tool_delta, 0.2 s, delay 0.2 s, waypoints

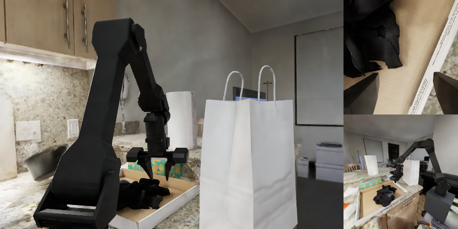R -44 218 676, 5 98 20, 98 0 -21, 46. Camera 326, 0 3 100, 100 2 0

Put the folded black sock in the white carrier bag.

R483483527502496497501
